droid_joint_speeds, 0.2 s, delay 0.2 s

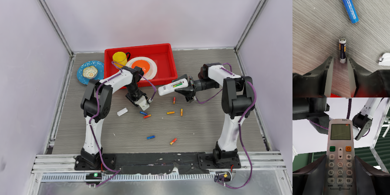R joints 6 115 81 -82 -83 63, 307 -100 215, -16 98 -10, -99 -16 0, 47. L joints -28 122 91 -64 16 114, 337 108 16, -22 -20 -95, -64 77 -2, 27. Camera -176 18 947, 50 3 -86, -1 -100 -4

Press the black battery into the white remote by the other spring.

[0.00, 0.00, 0.00, 0.00, 0.00, 0.00, 0.59, 0.00, -0.02, 0.04, -0.07, -0.01, 0.01, 1.00]
